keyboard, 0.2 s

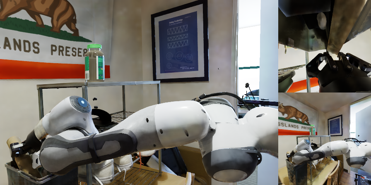R -432 251 637, -76 57 32, -49 -16 -86, 34. Camera 621, 0 6 100, 100 2 0

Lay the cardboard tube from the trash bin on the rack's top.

> d2 r6 s1 x34
